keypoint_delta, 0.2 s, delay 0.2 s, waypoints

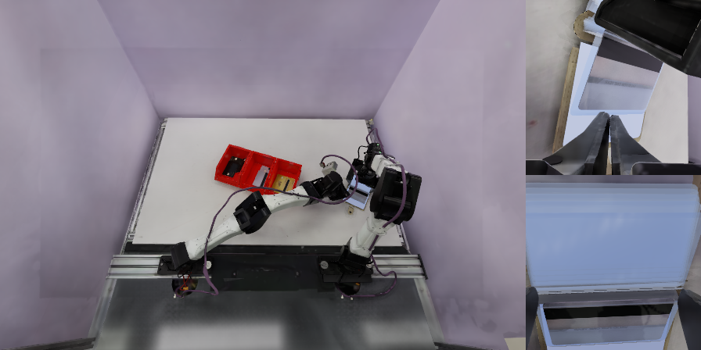R 444 936 507, 22 95 23, 88 -9 -47, 86. L 375 935 467, 77 50 41, 59 -80 -13, 0. Camera 969, 0 86 52, 100 0 0

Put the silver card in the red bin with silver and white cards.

R498501497496502501504500497 L499500501502499498503499498
